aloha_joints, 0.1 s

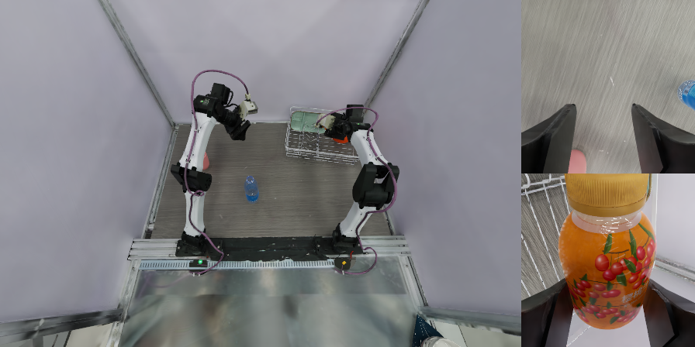R joints -5 105 91 -29 -12 -78, 515 -349 209, 73 14 -66, 67 -26 69, 56. L joints -18 127 153 -85 29 43, 429 104 282, 27 -59 -76, -93 -37 -4, 50. Camera -169 17 958, 50 1 -87, -1 -100 -2
[-0.318, 2.225, 2.667, -1.491, 0.500, 0.757, 0.57, -0.091, 1.828, 1.586, -0.507, -0.201, -1.370, 0.65]

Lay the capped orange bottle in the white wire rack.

[-0.319, 2.238, 2.670, -1.496, 0.494, 0.753, 0.57, -0.156, 1.903, 1.692, -0.657, -0.203, -1.490, 0.18]
